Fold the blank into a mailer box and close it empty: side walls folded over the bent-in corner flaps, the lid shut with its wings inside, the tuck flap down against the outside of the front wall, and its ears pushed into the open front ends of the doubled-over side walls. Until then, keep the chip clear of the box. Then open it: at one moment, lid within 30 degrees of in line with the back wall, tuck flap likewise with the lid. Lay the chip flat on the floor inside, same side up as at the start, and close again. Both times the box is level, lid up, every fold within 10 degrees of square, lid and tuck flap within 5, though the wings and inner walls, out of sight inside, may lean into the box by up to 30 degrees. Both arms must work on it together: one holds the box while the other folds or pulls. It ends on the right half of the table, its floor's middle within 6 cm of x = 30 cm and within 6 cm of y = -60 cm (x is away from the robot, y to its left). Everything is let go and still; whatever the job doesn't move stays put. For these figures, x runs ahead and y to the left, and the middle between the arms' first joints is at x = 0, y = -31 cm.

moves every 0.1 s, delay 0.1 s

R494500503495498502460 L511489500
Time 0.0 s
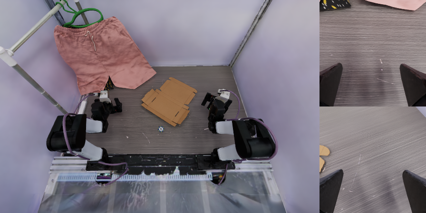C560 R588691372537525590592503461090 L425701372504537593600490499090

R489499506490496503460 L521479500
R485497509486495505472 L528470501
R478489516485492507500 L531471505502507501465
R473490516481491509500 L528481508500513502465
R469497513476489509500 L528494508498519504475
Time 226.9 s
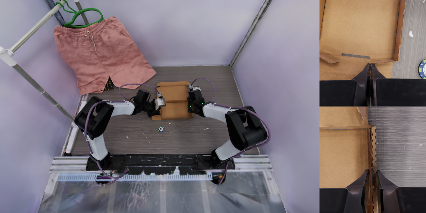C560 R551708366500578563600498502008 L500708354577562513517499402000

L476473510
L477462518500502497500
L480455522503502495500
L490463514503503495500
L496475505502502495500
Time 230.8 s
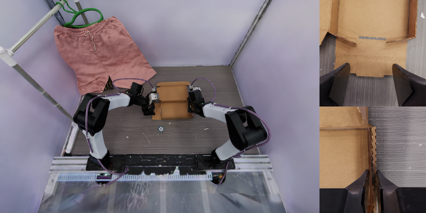C560 R551709366500578563600498502008 L492707361578562506510497401066

L518497505503504496500
L519496506504503496500
L518496506503502497500
L519495505502502497500
L518493504
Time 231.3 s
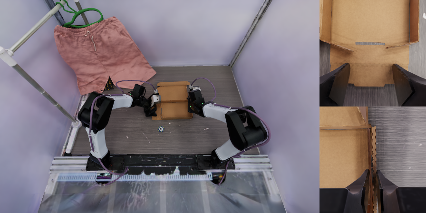C560 R551709366500578563600498502008 L495710361579561505507499400066

L518493504
L518493503
L515493504
L515493504
L514493504
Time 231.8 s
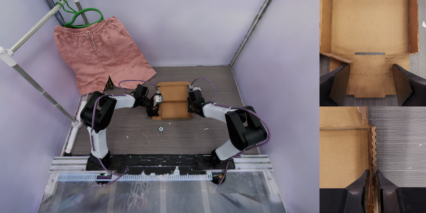C560 R551709366500578563600498502008 L499710361580560504506499400066

L513493504
L511493504
L508493505
L507494505
L507494505
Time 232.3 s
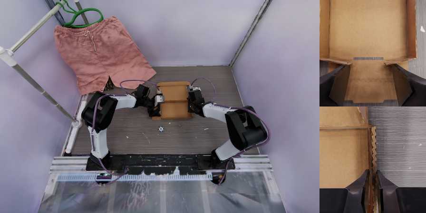C560 R551709366500578563600498502008 L501710361580559504505499400066

L506494505
L503495504
L501498503
hold
hold
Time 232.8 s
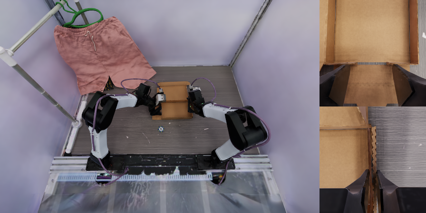C560 R551709366500578563600498502008 L502708362581559505506500400066

hold
L488499496499501501500
L477497492498502501500
L468485494498501501470
L463472496498499500470
L472469498496492497478
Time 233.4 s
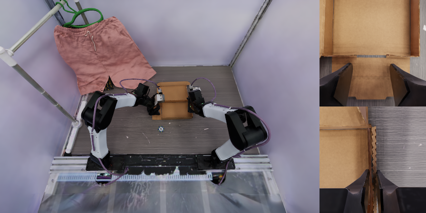C560 R551709366500578563600498502008 L496708363578562505508497400038

L484472498494486495500
L493484494490481495500
L495494493487477496500
L494496496487475497500
L495492499489475496500
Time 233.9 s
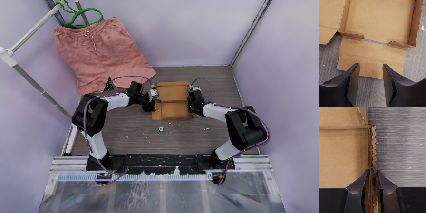C560 R551709366500578563600498502008 L491703363578561515530486406037

L496489501490475496500
L497489501491475496500
L496490501491475497500
L495492500491475497500
L494492501491475497500
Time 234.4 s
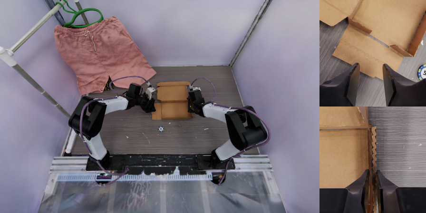C560 R551709366500578563600498502008 L491702362572563528555472421037

L493493501491474497500
L493493502491474497500
L493493501491474497500
L493493501491474497500
L492493501491474498500
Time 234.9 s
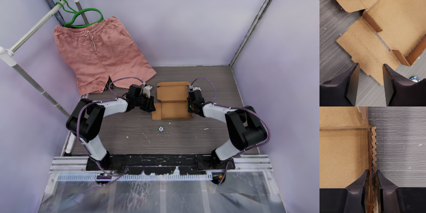C560 R551709366500578563600498502008 L489702363563567539574462445037

L491494501491474498500
L490495500490475498500
L488497498489475498500
L487498497488474499500
L488497497489474499500
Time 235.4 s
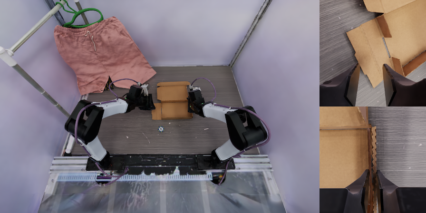C560 R551709366500578563600498502008 L488702364552572546585455474037

L488497497489474499500
L489494499490476499500
L489492500491477499500
L493489502496485499500
L498486504501492499500
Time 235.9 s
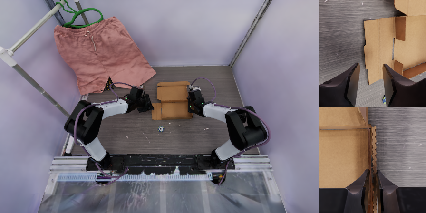C560 R551709366500578563600498502008 L485704362540579547588453504037

L499486503503497499500
L500486504504498499500
L500486504504499499500
L500486504504499499500
L500486504504499499500
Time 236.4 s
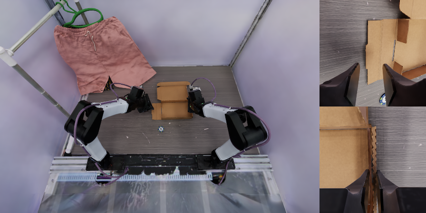C560 R551709366500578563600498502008 L485704362539579547588453507037

L500487503504499499500
L500491502
L500498501
L499502500
L499503500
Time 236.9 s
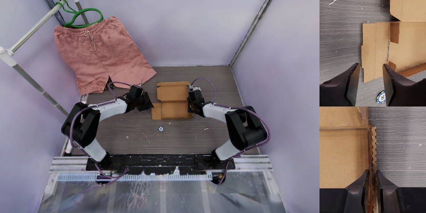C560 R551709366500578563600498502008 L485700363539577550587452506037

L500503499
L500503499
L499503500
L499503500
L500503499
L500503500
L500503500
L500503499
L500503500
L500503500
L500502500
L500502500
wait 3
L502503501
L504506503501500499500
L505510502
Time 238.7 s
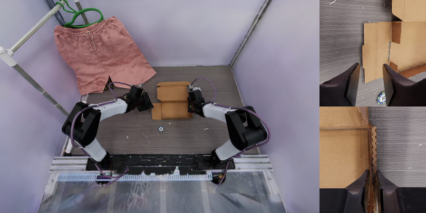C560 R551709366500578563600498502008 L485701364539578550588452506037

L505510502
L504508500
L503509498
L501511496
L501514495
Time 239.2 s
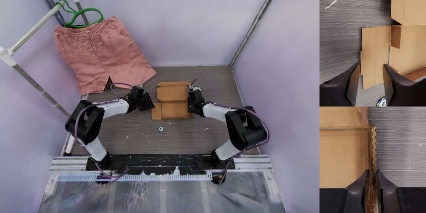C560 R551709366500578563600498502008 L487703365540576551587451505037

L499513494
L499510494499500502500
L498507495
L497506495
L497506495
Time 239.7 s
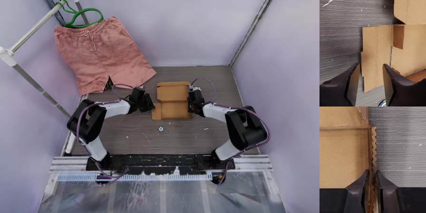C560 R551709366500578563600498502008 L488705365540576551587451505037

L497506495
L497505495
L497505495
L498505495
L499503497
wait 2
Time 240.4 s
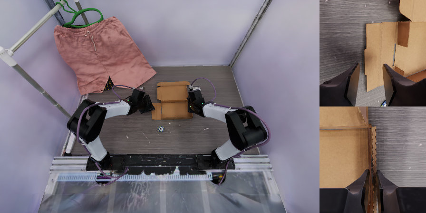C560 R551709366501578563600498502008 L487707363539577550588452506037

L500501501
L500504500
L500506500
L499509500
L500510500
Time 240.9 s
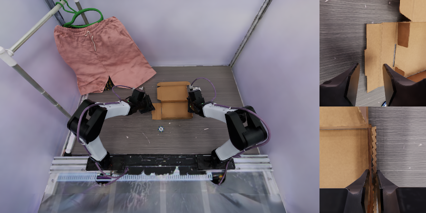C560 R551709366501578563600498502008 L487708363539577551588452505037

L500510500
L500509501
L499512499
L500500500500500500500
L500500500500500500500
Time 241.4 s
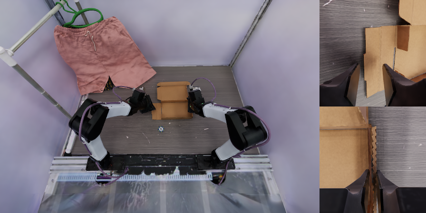C560 R551709366501578563600498502008 L488708365540575553587450504036

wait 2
L501501498498500501500
L503502497497500501500
L506502496497500502500
L508502496496501502500
L509502497496501502500
L509502499496501502500
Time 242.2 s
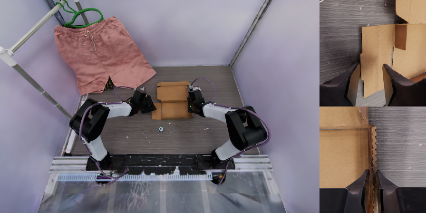C560 R551709366501578563600498502008 L490708364540575552587451504036

L506501500496500502500
L504501499497500501500
L502499499497500501500
L502497499497500501500
L502495499497500501500
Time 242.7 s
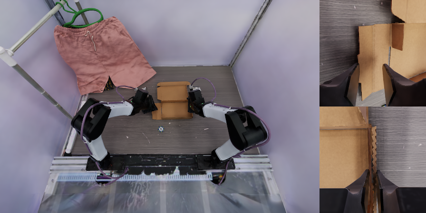C560 R551709366501578563600498502008 L491708364540576551587451505036

L502493500497500501500
L505491500
L508490500
L508490501
L509488502
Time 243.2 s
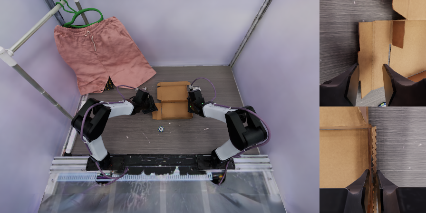C560 R551709366501578563600498502008 L492708362539578549588453505036

L509487504
L508487505
L508488505
L505490505
L504491505
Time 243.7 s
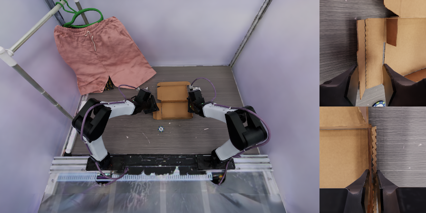C560 R551709366501578563600498502008 L494707362539578549588453506036

L503491505
L504491505
L503492505
L502495503
L500498500
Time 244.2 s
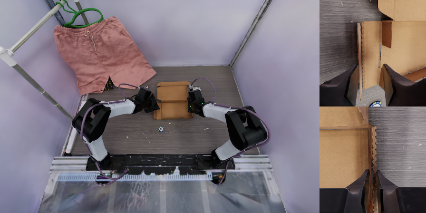C560 R551709366501578563600498502008 L495705364539578549588452506036

hold
hold
hold
hold
L497501501502501501495
L493504501502501502495
